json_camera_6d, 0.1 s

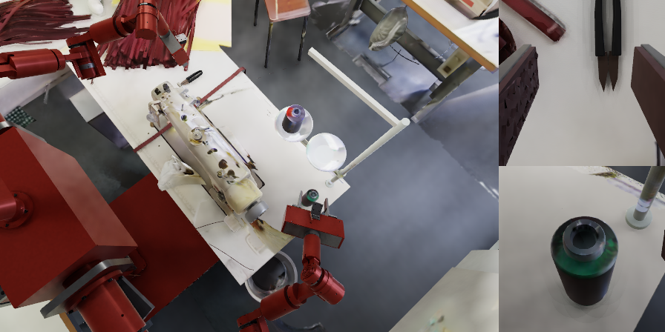R 200 104 987, 19 -48 85, 96 27 -7, 74. L -252 -396 1165, 10 15 98, 56 81 -18, 41. Camera 1153, 0 -25 -97
{"right": {"position": [0.200, 0.104, 0.987], "rotation": [0.197, -0.834, -0.516, 0.961, 0.267, -0.065], "gripper": 0.074}, "left": {"position": [-0.252, -0.396, 1.165], "rotation": [0.821, -0.572, 0.007, 0.563, 0.807, -0.179], "gripper": 0.041}}

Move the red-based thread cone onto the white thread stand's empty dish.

{"right": {"position": [0.198, 0.088, 0.931], "rotation": [0.235, -0.824, -0.515, 0.942, 0.324, -0.088], "gripper": 0.080}, "left": {"position": [-0.250, -0.398, 1.163], "rotation": [0.813, -0.582, 0.007, 0.573, 0.799, -0.181], "gripper": 0.042}}
